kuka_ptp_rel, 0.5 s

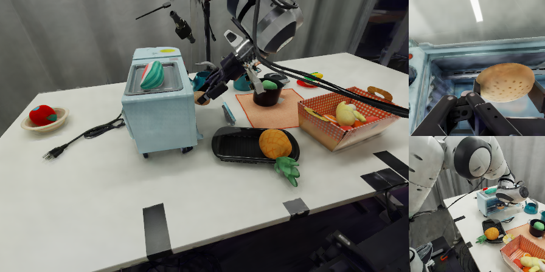R joints -12 42 20 -100 62 143 -119, 702 182 124, 25 71 -66, -94 35 1, 61. Camera 147 393 434, 73 -28 -63, -39 -92 -4

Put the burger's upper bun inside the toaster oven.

PTP_REL {A1 5.54, A2 7.05, A3 0.81, A4 7.38, A5 -0.77, A6 4.28, A7 2.94}
GRIP(21.5)
